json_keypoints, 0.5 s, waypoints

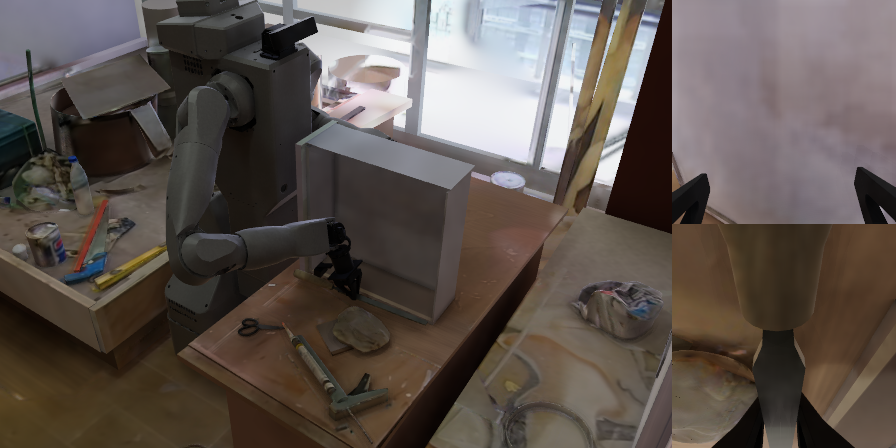R 419 -99 49, 36 3 -93, -8 100 0, 19. L 366 177 261, 48 -88 -4, -88 -48 0, 89. Camera 1199 -1331 1299, -47 68 -56, 82 57 0
{"right": {"points": [376.1, -102.6, 161.1, 421.1, -118.8, 49.3, 417.8, -79.8, 49.2]}, "left": {"points": [308.1, 282.4, 266.5, 317.9, 151.1, 261.3, 413.6, 203.5, 261.2]}}

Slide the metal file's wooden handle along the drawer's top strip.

{"right": {"points": [362.6, -96.0, 127.2, 404.7, -102.4, 14.5, 402.7, -82.5, 14.4]}, "left": {"points": [308.7, 282.2, 266.0, 318.4, 150.7, 260.6, 414.6, 203.7, 261.0]}}
